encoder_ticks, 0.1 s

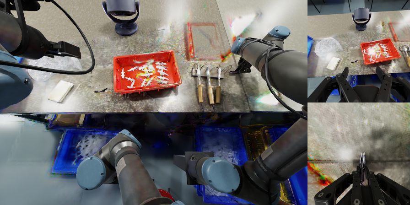R joints -108 -127 -85 -57 91 72, 614 -587 26, -1 0 -100, -100 0 1, 22. L joints -46 -54 -109 -85 71 42, 381 306 428, 50 -1 -86, -3 -100 -1, 88. Camera 80 6 753, 37 1 -93, 1 -100 0
817,598,1079,1398,3088,2866,22,1522,1431,803,1086,2855,2521,88

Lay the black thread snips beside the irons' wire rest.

817,593,1075,1406,3088,2865,0,1522,1431,803,1086,2855,2521,88
